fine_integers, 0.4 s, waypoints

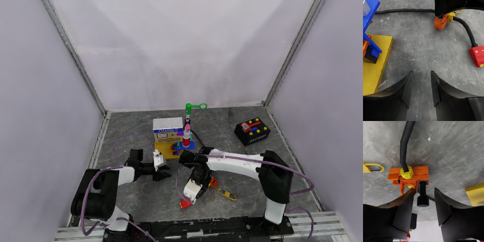R 219 -46 68, 0 -3 -100, 53 85 -2, 40. L 259 126 59, 13 -94 -32, -99 -14 2, 36. Camera -123 67 893, 65 -2 -76, -5 -100 -2
21935,-4642,6781,8620,30084,-402,3953,25892,12642,5896,15702,-13439,11102,3610

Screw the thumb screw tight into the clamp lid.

21414,-5028,8280,8211,30182,-227,4006,25899,12643,5906,15675,-13436,11122,3583
